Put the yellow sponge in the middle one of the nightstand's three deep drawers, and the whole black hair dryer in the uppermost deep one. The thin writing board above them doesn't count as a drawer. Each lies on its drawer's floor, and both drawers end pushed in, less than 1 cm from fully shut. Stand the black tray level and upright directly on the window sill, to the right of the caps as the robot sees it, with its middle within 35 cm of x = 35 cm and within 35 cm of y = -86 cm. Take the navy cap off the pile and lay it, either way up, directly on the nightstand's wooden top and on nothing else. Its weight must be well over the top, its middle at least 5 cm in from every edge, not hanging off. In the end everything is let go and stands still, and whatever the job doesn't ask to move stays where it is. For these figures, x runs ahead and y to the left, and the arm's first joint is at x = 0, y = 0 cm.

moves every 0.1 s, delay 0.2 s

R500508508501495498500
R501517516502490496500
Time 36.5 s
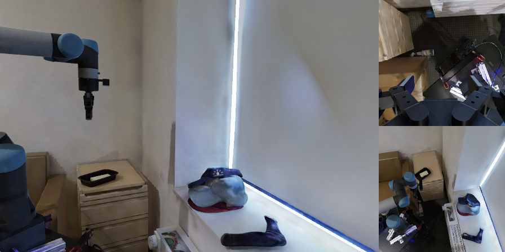C507 R399530495499600498535499406085

R501533531504480493500
R501542539505474492500
R501553550507467490500
R501557553507465489500
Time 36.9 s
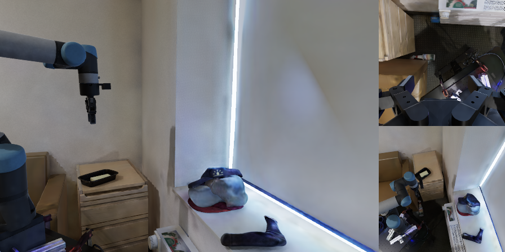C507 R400537502505600502549499413085

R500561556507464488500
R499561555507464488500
R499561555507464487500
R499562554508463486500
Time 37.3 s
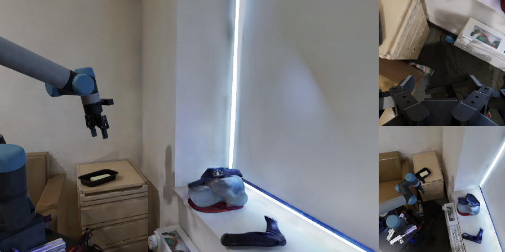C507 R401554519514598514577498437085

R498563552509464484500
R497564551510464483500
R496566548512465481500
R495568547513465479500
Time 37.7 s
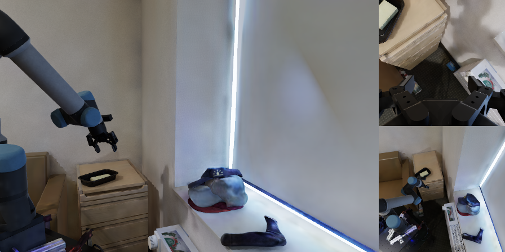C507 R402575540521592533596486476085

R493569541516467477500
R491569538518468475500
R490567531522472473500
R490565527524474472500
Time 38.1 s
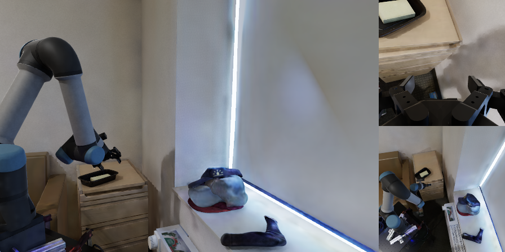C507 R401601559525575562589457516085

R489562518527477472500
R489559514529479472500
R488558510531480473500
R487558510531481473500
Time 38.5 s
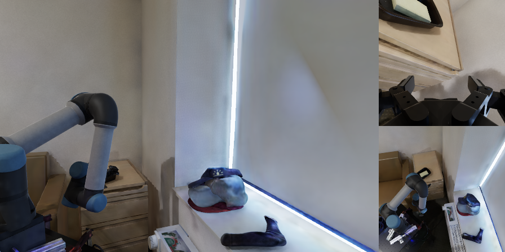C507 R397623569521542588561423521085

R488554508529482474500
R489550507527484476500
R492537505520488482500
R493529503514492488500
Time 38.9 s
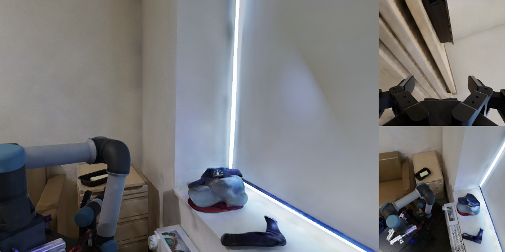C507 R393643573505499600528404498085

R497514501506496495500
R499507500502498498500
hold
hold
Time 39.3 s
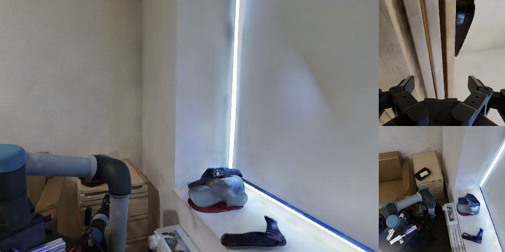C507 R391651575494482598515402483085

hold
hold
R497501507
R493501514
R489501521
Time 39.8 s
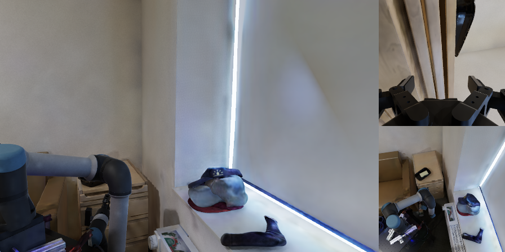C507 R391652575494483598515402484085

R489501522
R489500520
R491500517
R492499513
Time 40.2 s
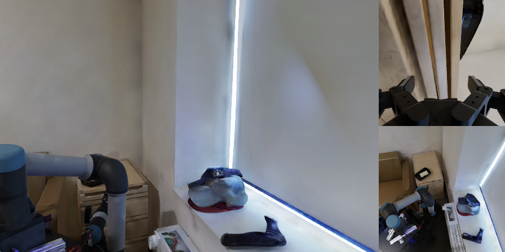C507 R387652581494483598515402484085

R494497512
R495495508
R497493506
R499495503
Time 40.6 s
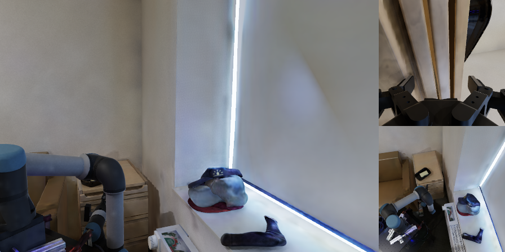C507 R385652586494483598515402484085

R499497502
hold
hold
hold
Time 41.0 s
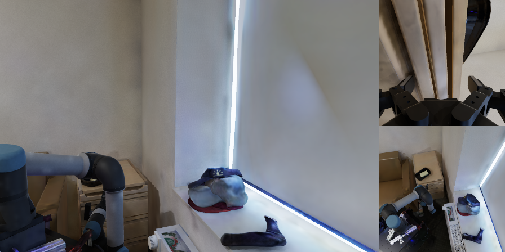C507 R385651587494483598515402484085

R499498501
R500496500
R500496500
R500496500
R500497500
R500497500
R501497498
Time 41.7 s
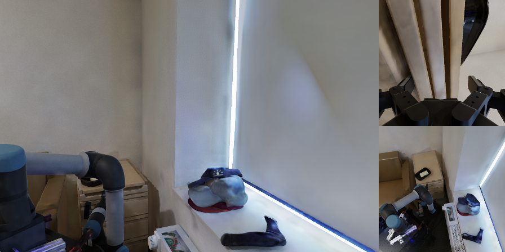C507 R385650587494483598515402484085

R501497497
R503497493
R504497490
R506497487
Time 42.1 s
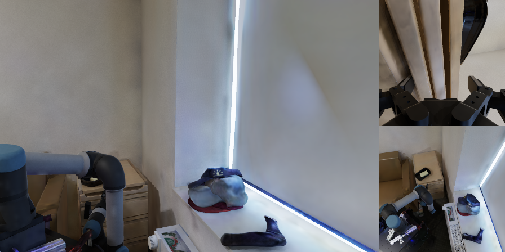C507 R385650586494484599515402485085

R507497486
R507497484
R508497483
R508497484
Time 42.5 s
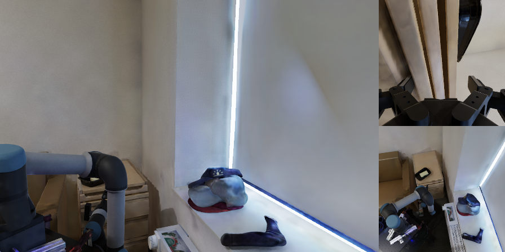C507 R387650582494484599515402485085

R507497485
R506498487
R505498489
R503501492
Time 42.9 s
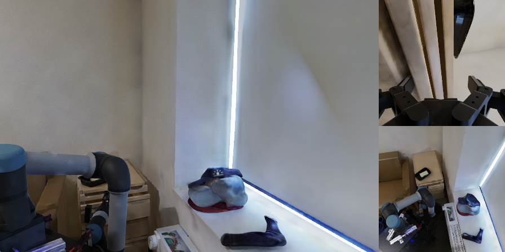C507 R390650577494484599515402485085

R503505494
R503507493
R504507491
R505505488498500500500
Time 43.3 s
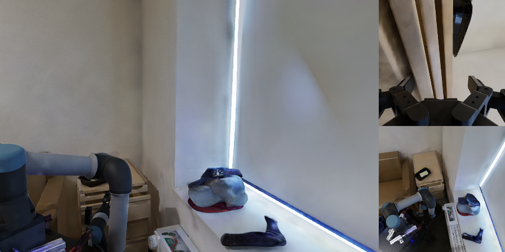C507 R391650574494483598515402484085

R507503487496500499500
R504504493486497497500
R502505500478494494500
R499507508469490492500
